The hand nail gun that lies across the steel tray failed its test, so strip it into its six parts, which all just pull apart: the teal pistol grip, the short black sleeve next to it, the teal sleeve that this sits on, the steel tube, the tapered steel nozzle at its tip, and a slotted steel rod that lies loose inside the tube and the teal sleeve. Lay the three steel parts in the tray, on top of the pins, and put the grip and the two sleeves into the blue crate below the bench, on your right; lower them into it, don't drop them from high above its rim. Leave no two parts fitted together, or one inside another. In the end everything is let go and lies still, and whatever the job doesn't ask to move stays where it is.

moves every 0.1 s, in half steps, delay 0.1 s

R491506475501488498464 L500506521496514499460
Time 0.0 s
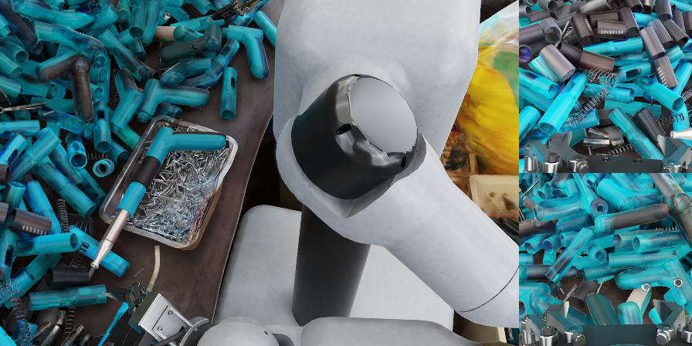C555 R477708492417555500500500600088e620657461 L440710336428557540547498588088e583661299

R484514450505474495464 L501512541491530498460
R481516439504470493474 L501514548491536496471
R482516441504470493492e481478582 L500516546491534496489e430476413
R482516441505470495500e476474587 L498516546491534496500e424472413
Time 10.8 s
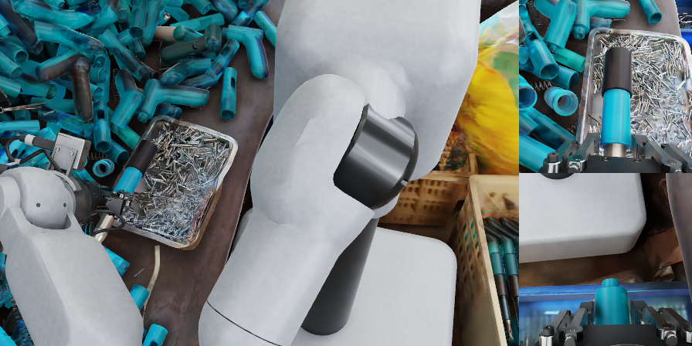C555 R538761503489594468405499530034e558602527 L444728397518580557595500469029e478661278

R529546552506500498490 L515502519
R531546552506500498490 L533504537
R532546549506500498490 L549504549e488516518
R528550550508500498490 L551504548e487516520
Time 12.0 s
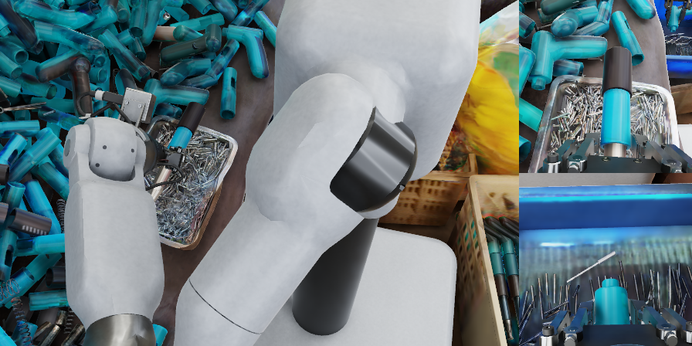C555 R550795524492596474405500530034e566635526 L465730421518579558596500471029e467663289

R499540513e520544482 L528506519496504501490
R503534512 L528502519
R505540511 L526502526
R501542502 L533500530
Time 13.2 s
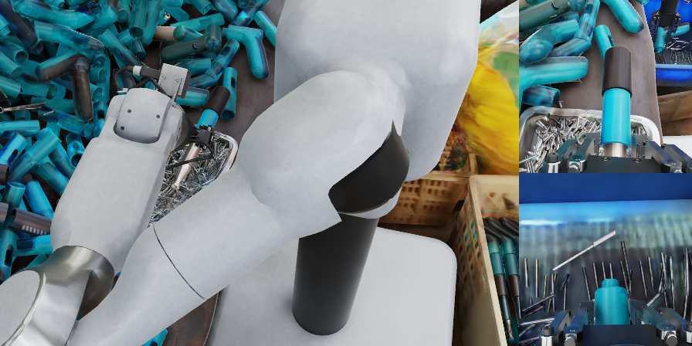C555 R550815527492596475405499530034e568657518 L476732432518580557595499470029e448649303

R502512501 L510500508
R502510501 L508500506
R502506501500500500517 L508498506e489484513
R502502499500500500517 L505498503e489482511
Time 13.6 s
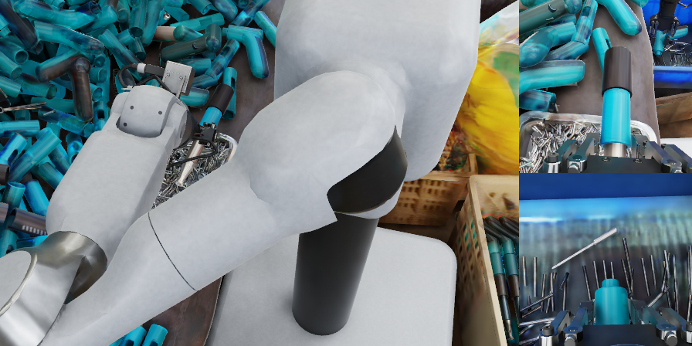C555 R550816527491596475405499530034e568659517 L477732433518580557595499470029e445646305

R502500499500498500514
L504500501
L505498503
L503498503
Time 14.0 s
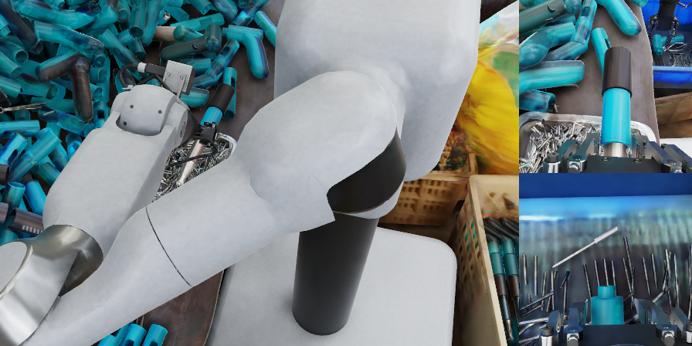C555 R551816527492597475405499530049e568659518 L477732433518580557595500470029e444644306

hold
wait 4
R499452496
R498404494
R497384490
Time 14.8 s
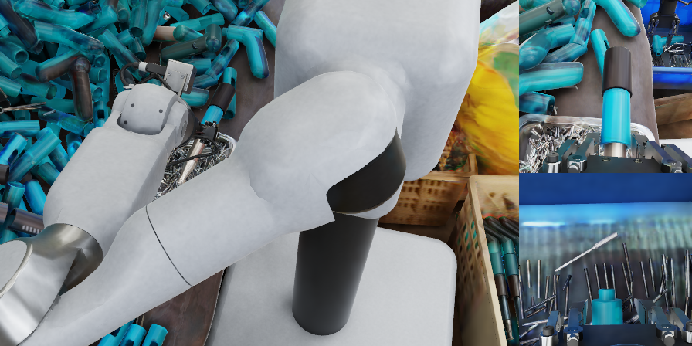C555 R551810527492597476405499530049e568652520 L477732433518580557595500469029e444644307

R493388473
R486390458
R483392455
R478402434492500500507
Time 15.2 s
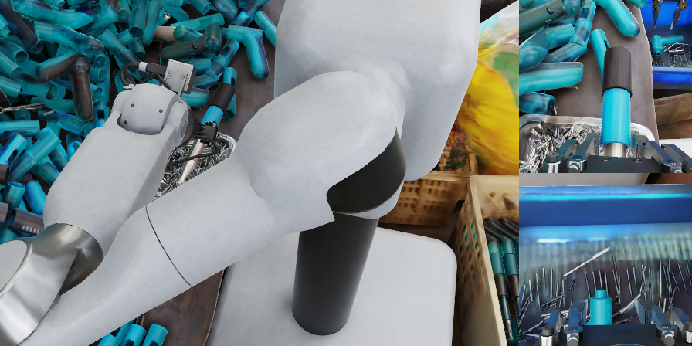C555 R548786525491597476405499530049e565626527 L477732433518580557595500469029e444644307

R472410423486500502507
R464420416485500504500
R460426414487500504500
R458430408487502504500
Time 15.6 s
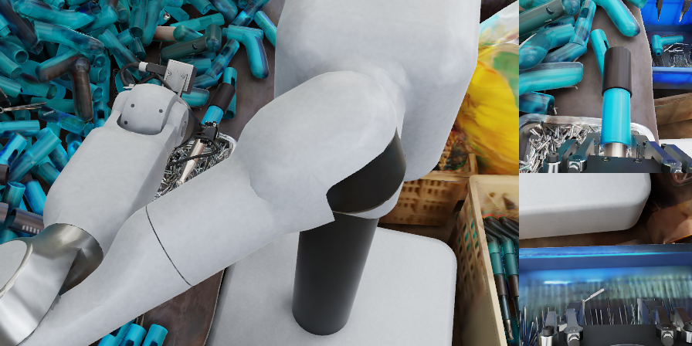C555 R542768512489594469405499530055e558608528 L477732433518580557595500469029e444644307

R455428411487502504500e459440495
R457428412487500504500e456442491
R457428410487498504500
R457430410487500504500
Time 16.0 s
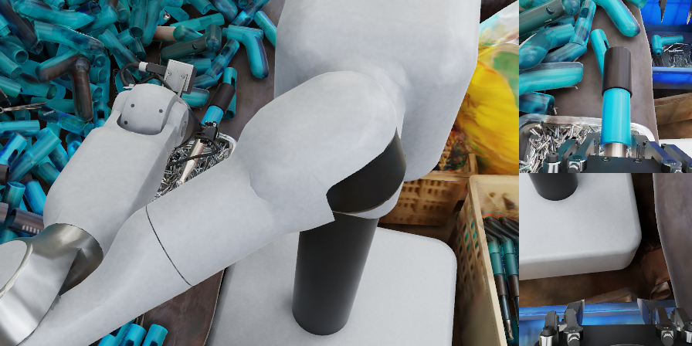C555 R533753495486591461405499531055e551596527 L477732433518580557595500469029e444644307

R453428413487500504500
R453432420488500503500
R453438426489500505500
R451450441489500505500
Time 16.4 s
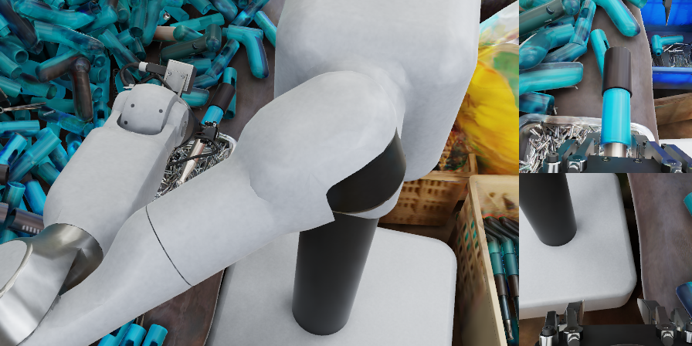C555 R523739479484587453405499532055e547586524 L477732433518580557595500469029e444644307

R448460456490500503500
R440470471492500502500
R435476476493500504500
R432482486493500504500
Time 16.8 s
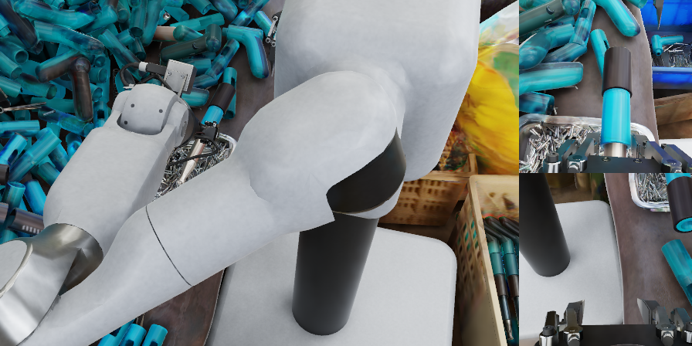C555 R512732470482583447405500532055e547584523 L477732433518580557595500469029e444644307

R430488494493500504500
R426492502495500504500
R426492502495500504500e506536513
R429494491495500504500e508542514
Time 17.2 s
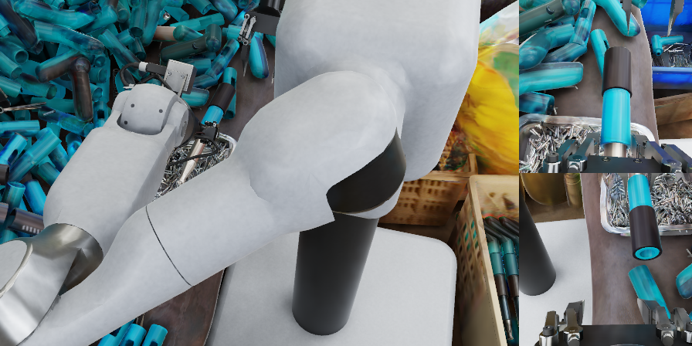C555 R496729468480579442405500532055e550591525 L477732433518580557595500469029e444644307

R436498480495500504500
R454500463
R472502458
R486500456
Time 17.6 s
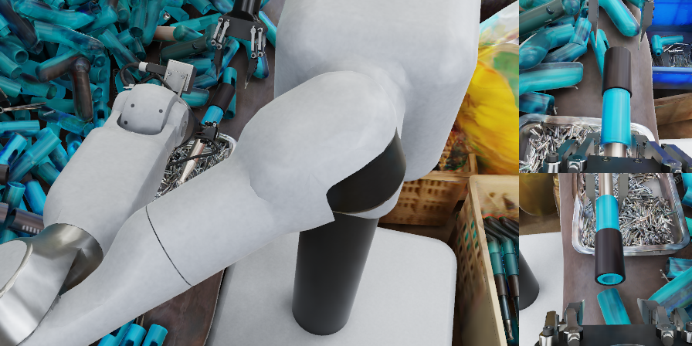C555 R487729463479578441405499532055e553599528 L477732433518580557595500469029e444644307

R493498473
R494500479
R494502479
R494500477
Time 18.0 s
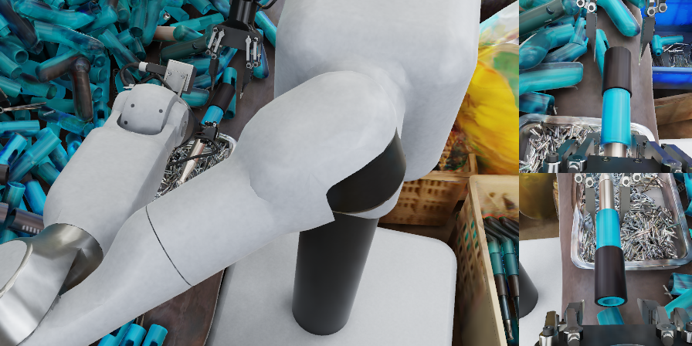C555 R485729457479578441405499532055e556606529 L477732433518580557595500469029e444644307

R495500483
R496500485
R496500485
R496500485
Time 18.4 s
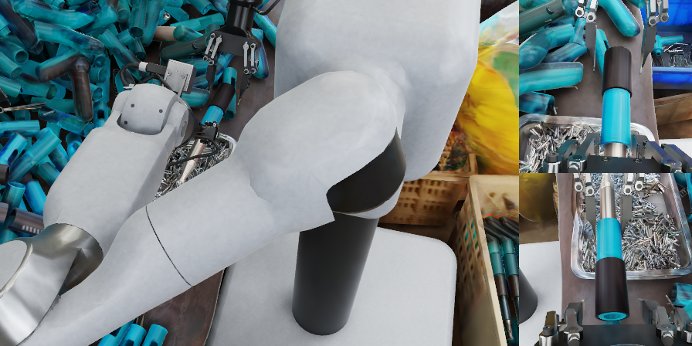C555 R484729454479578441405499532055e558611529 L477732433518580557595500469029e444644307

R496500487
R497500490
R498500494
hold
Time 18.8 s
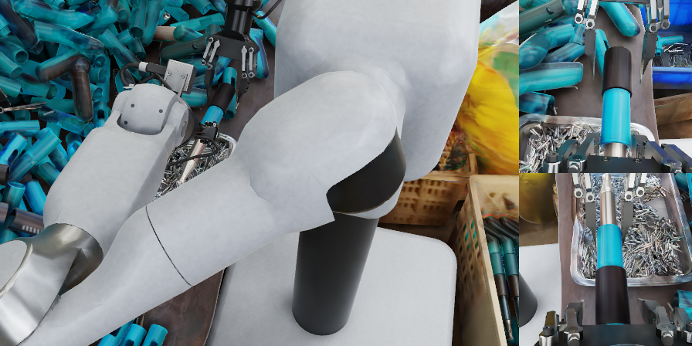C555 R484729452479578440405499532055e560615529 L477732433518580557595500469029e444644307

hold
hold
hold
R500500500499500498460
R500500500499500498460
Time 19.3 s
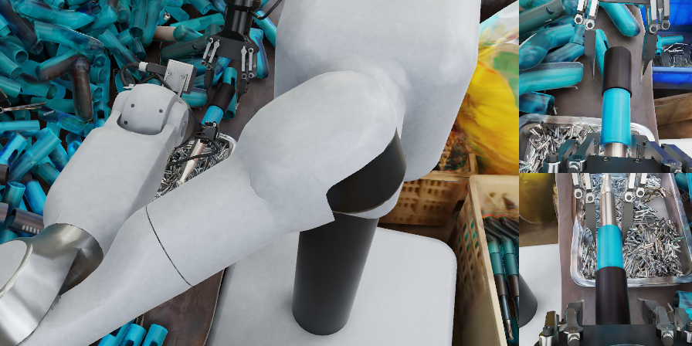C555 R484729452479578440405499532050e561616529 L477732433518580557595500469029e444644307

R499500502500502500460
R501500502500500500467
R500502500500500500467
R500502500500500500467
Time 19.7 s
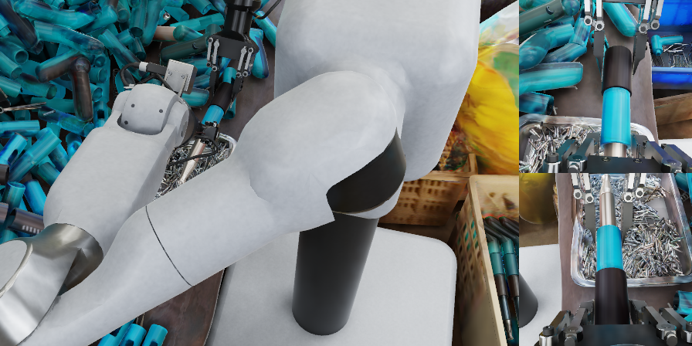C555 R484729452479577440405499532034e560615529 L477732433519580557595500469029e444644307

R510502528
R520502557
R526506572
R525506570
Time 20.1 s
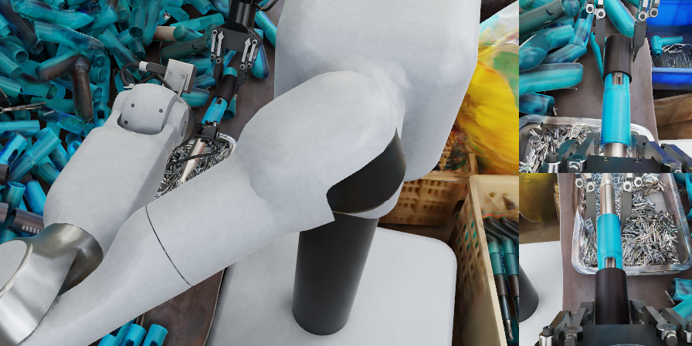C555 R486729458479577440405499532034e555605528 L477732433519580557595500469029e444644307

R527506567
R529506567
R547506541506502498490
R561506518510502497490
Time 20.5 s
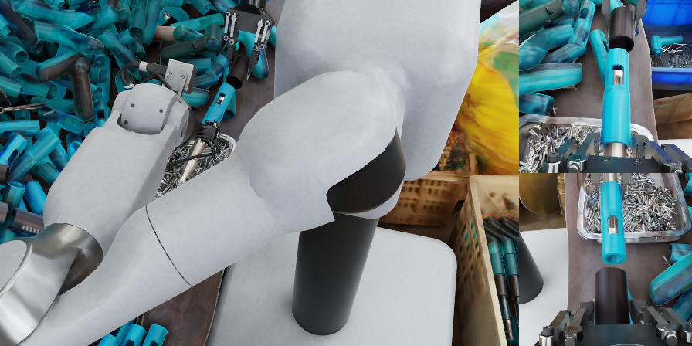C555 R492730471479578441405499532034e550594526 L477732433519580557595500469029e444644307

R574502490507498496490
R570502485505498496490
R571506487505500496490
R570510491507500496490
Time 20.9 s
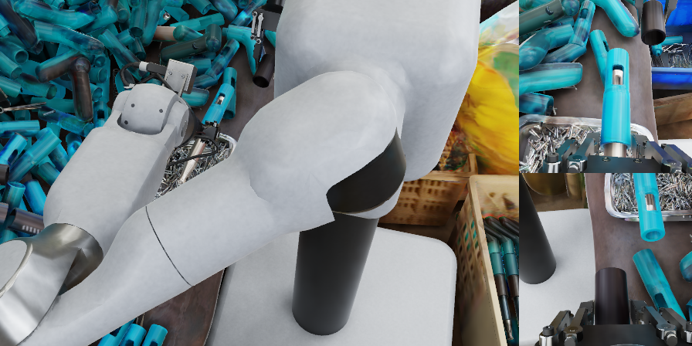C555 R506732472481582446405498532034e546585523 L477732433519580557595500469029e444644307

R566520500509500495490
R563528510509500495490
R553538519509500495490
R544546525507500496490
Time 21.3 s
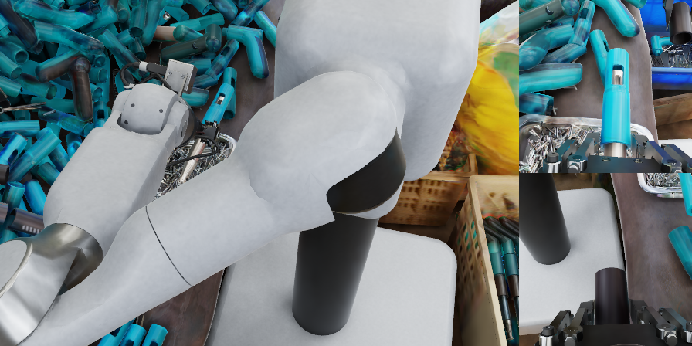C555 R518736474483586452405499531034e545584523 L477732433519580557595500469029e444644307

R532550535507500496490
R528554542509500495490
R524554541510500497490
R522554542508500498490
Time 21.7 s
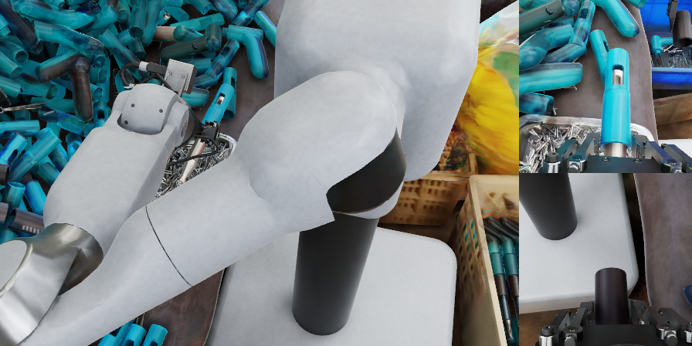C555 R525746480486589457405499531034e547592526 L477732433519580557595500469029e444644307

R520552542508500498490
R520554544510500497490
R522554542510500497490
R522554542510500497490
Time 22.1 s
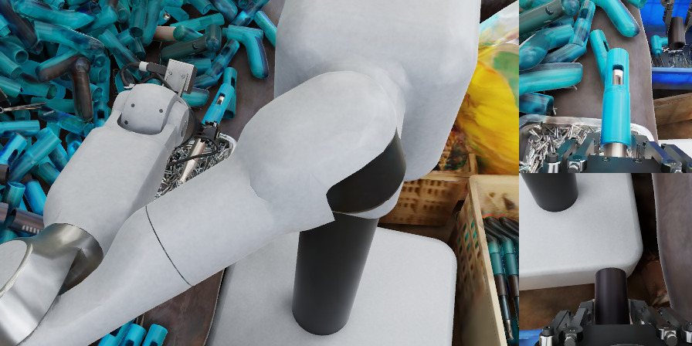C555 R530757488488592463405499530034e552600528 L477732433519580557595500469029e444644307

R522554542508500498490
R522552542508500498490
R522554542510500497490
R519556540510500497490
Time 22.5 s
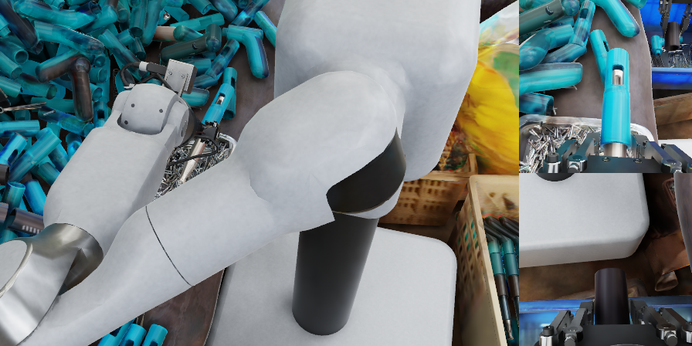C555 R535770498490595469404499530034e558611529 L477732433519580557595500469029e444644307

R518558535508500498490
R516560535510500497490
R512564530508500498490
R507564525
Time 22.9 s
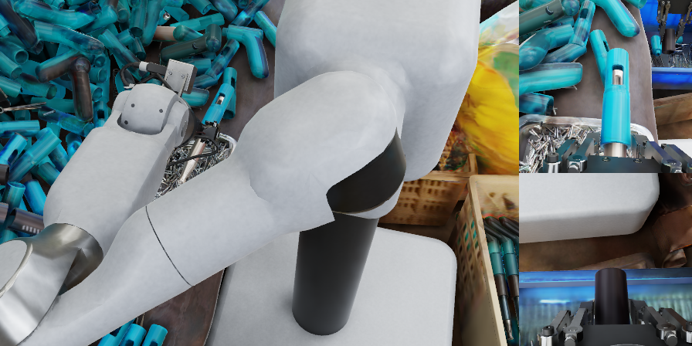C555 R539780503492596474404500529034e563621528 L477732433519580557595500469029e444644307

R504566524
R502568522
R498568517
R498568515e535578470
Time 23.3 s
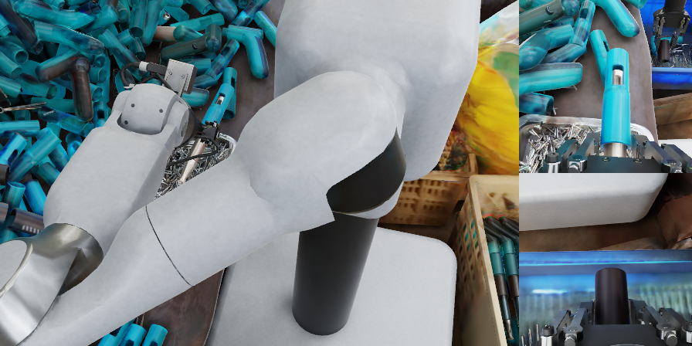C555 R541794506493596475404500529034e570635525 L477732433519580557595500469029e444644307

R496540509e525548479
R500534508
R500542506
R499544502
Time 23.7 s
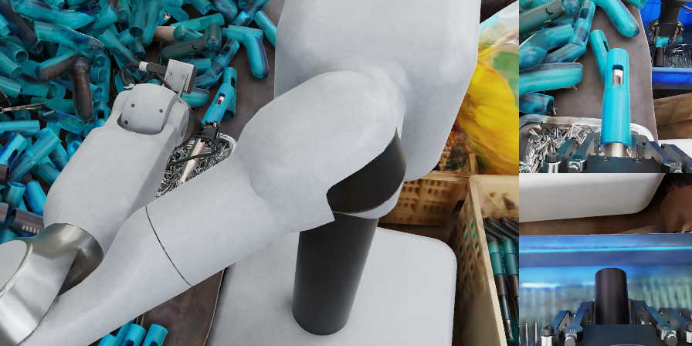C555 R541804508492597475404500529034e574646520 L477732433519580557595500469029e444644307

R501524504
R501518504
R501522502
R499522498
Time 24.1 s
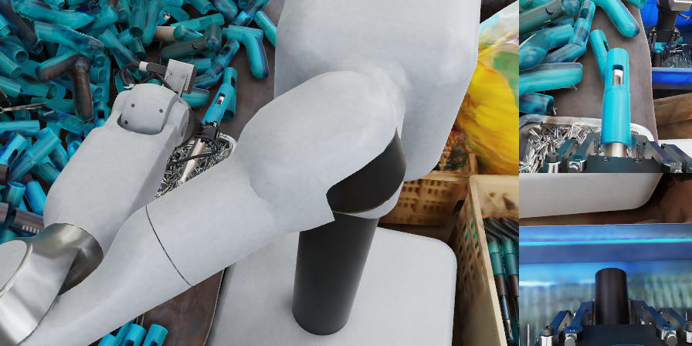C555 R541810509492597476404499529034e575653518 L477732433519580557595500469029e444644307

R501518502
R500514500
R502514499
R499514498
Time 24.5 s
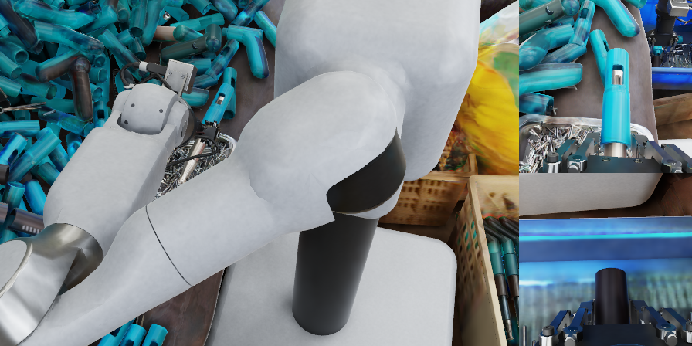C555 R541813509492597476404499529034e575657516 L477732433519580557595500469029e444644307

R499514498
R499510498
R501504498500500500516
R501502498500500500516
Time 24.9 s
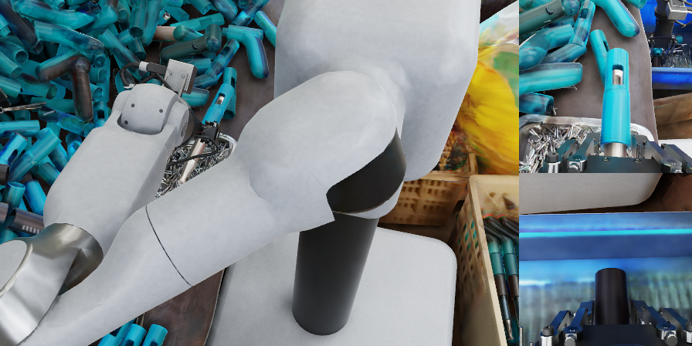C555 R541815509492597476404499529034e575659515 L477732433519580557595500469029e444644307

R501500498500500500513
hold
hold
hold
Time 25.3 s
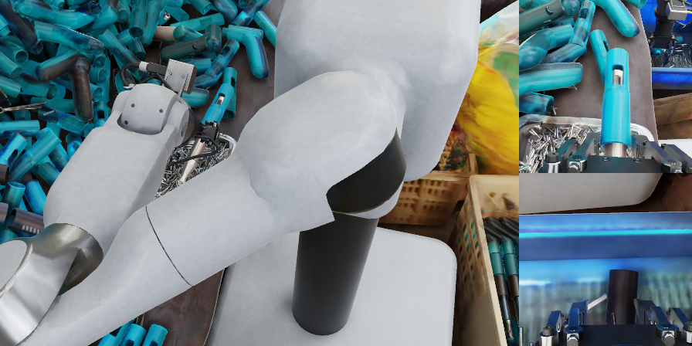C555 R541815509492597476404499529048e575658515 L477732433519580557595500469029e444644307

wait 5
R499452498
R498404494
R489382489
R487382475
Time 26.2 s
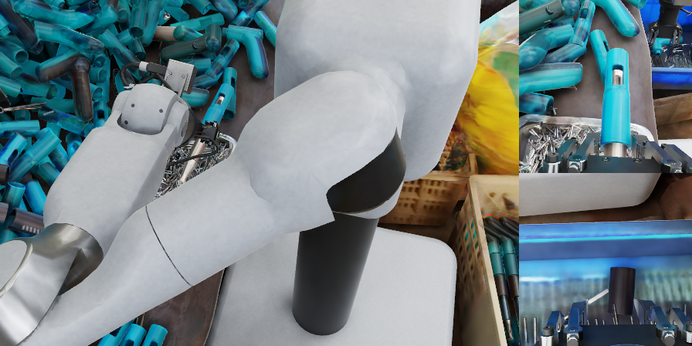C555 R541803510492597477405500530048e574645521 L477732433519580557595500469029e444644307

R486384463
R482386457494498502500
R474392443488498503500
R474400437485498504500
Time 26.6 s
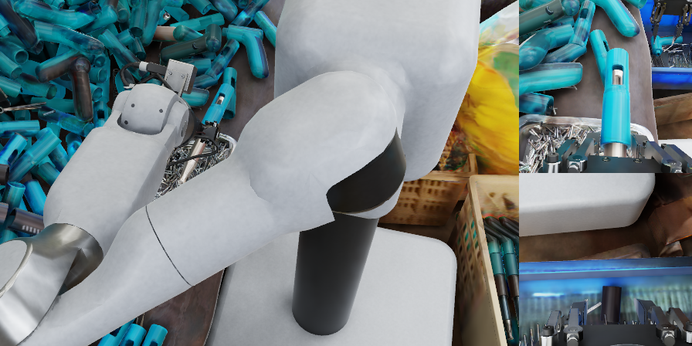C555 R538779505491596475405499530048e563620528 L477732433519580557595500469029e444644307

R469406426483500505500
R467410426484500502500
R462410423485500504500e425424490
R456408425485500506500e427424483
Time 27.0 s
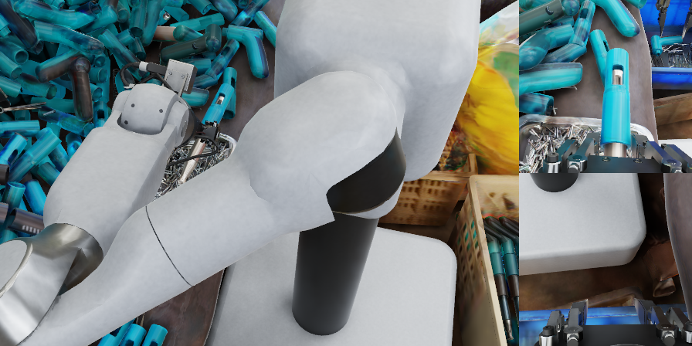C555 R531760492488593465405499531048e549602528 L477732433519580557595500469029e444644307

R462410423485500504500
R460410424485500504500
R450416433485500504500
R440422440483500507500
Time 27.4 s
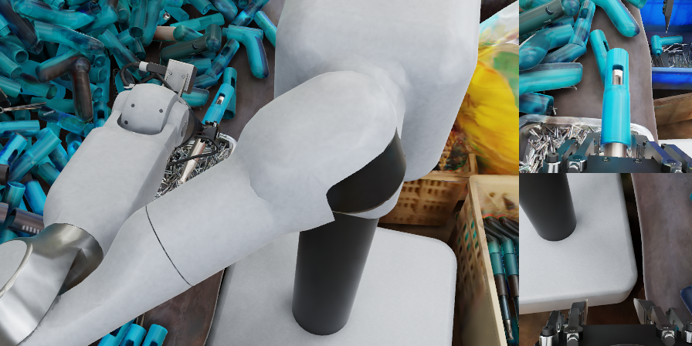C555 R523742477485588456405500531048e537587524 L477732433519580557595500469029e444644307

R434442458487500506500
R434462472489500505500
R429474482489500505500
R426482494491500505500
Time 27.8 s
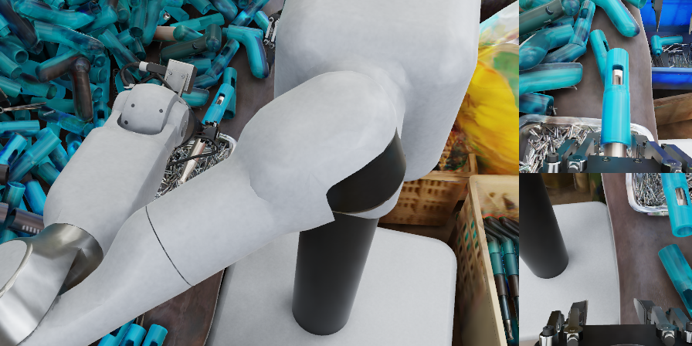C555 R511731469483583447405501532048e535581521 L477732433519580557595500469029e444644307

R421486499493500506500
R423490498493500506500
R426492489493500504500
R431494484493500504500
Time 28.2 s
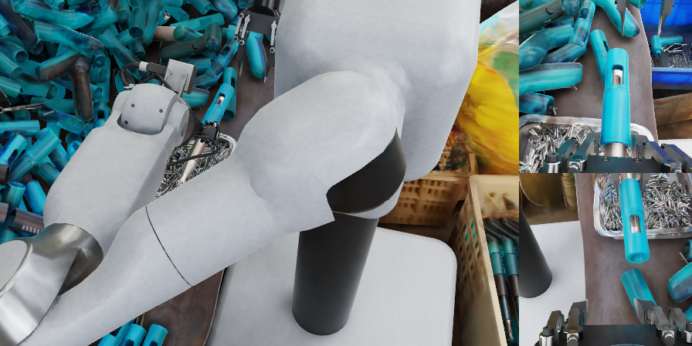C555 R496729468480580443405500532048e536584523 L477732433519580557595500469029e444644307

R446496461
R462500444
R473498426
R475498426
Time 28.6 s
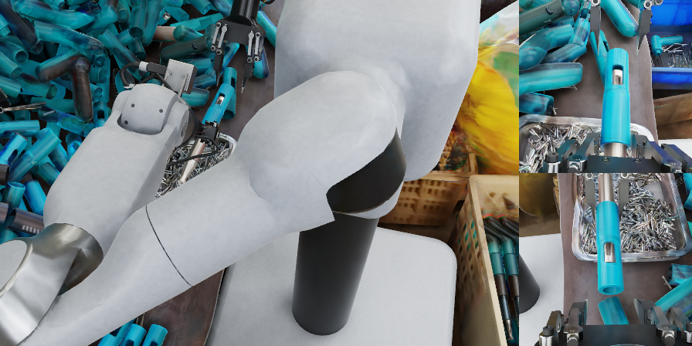C555 R486729460479578442405499533048e536590525 L477732433519580557595500469029e444644307

R477498432e497540513
R480498443e494536510
R483498455
R491498474
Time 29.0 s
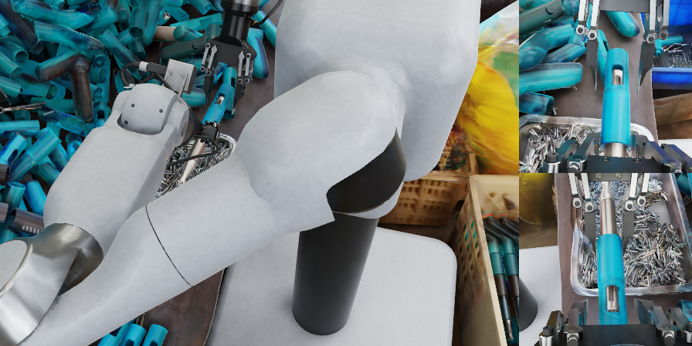C555 R482729448479578441405499533048e534597527 L477732433519580557595500469029e444644307

R492498479
R490498478
R489498476
R493498481
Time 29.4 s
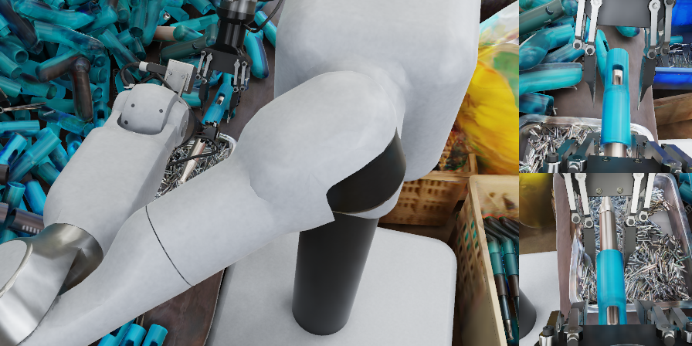C555 R481729443479578441405499533048e530599527 L477732433519580557595500469029e444644307

R494498485
R494498485
R494500485
R494500487
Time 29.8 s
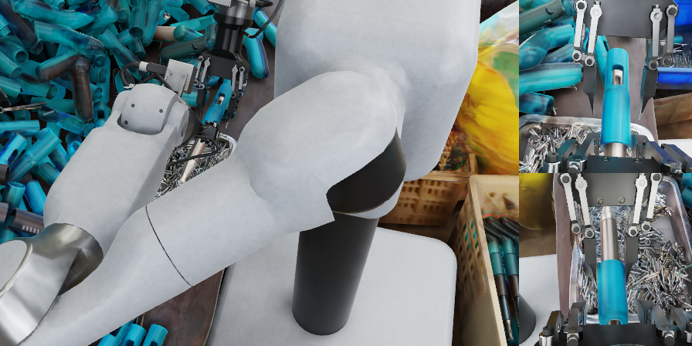C555 R480729440479578441405499533048e527599527 L477732433519580557595500469029e444644307

R495498489
R496498495
R495498497
R496498499
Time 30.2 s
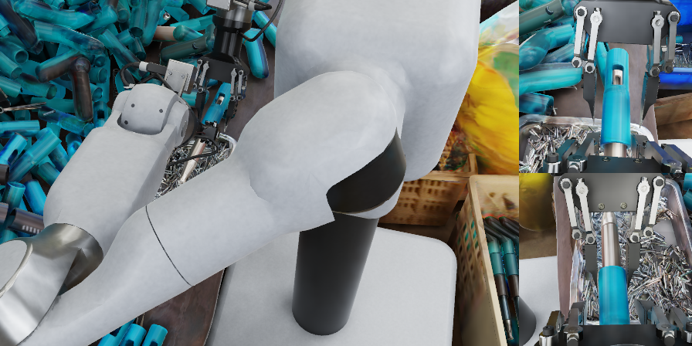C555 R479730438479578441405500532048e525600526 L477732433519580557595500469029e444644307

R496498499
hold
R496498501
hold
R498498501500500500460
R500500500500500500460
R500500500500500500463
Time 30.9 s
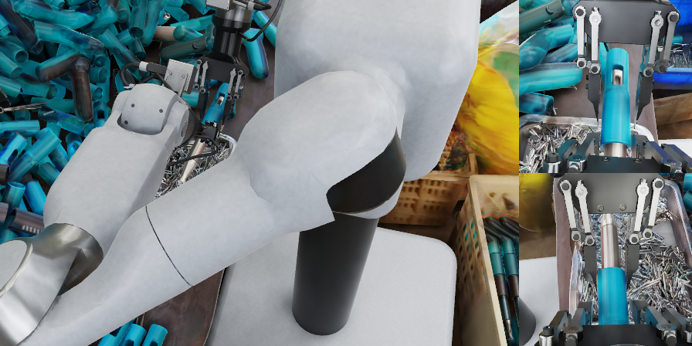C555 R479729438479578441405499532033e525600526 L477732433519580557595500469029e444644307

R500500500500500500471
R500500500500500500471
R500500500500500500471
L499500498500500500514
L499500498500500500511
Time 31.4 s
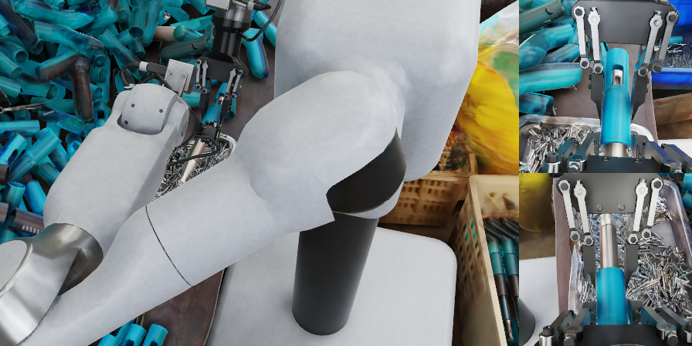C555 R479729438479578441405499532029e525600526 L477732433519580557595500469030e444644307

L500500500500500500509
hold
hold
hold
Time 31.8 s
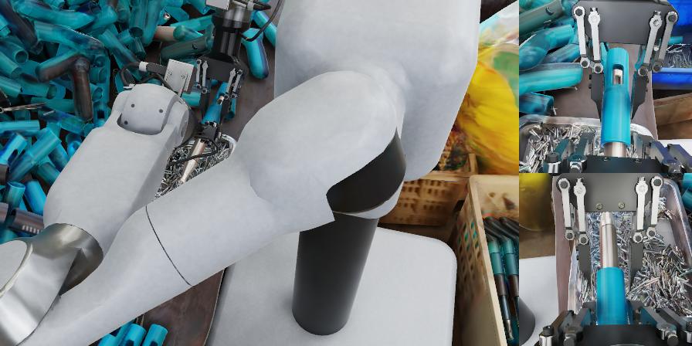C555 R479730439479578441405499533029e525600526 L477732433519580557595500469039e444644306

hold
L496500487498500501500
L492498477497502503500
L493500475e489458497
L498500486e484454509
L498502486496500501500
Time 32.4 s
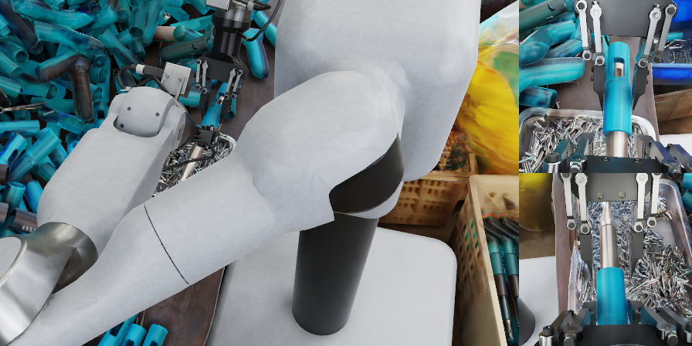C555 R479729438479578441405499532029e525600526 L475731430518581556595501469039e443639305

L501500487
L501500487498502499500e488464510
L498500484496502499500e485454513
L494500485
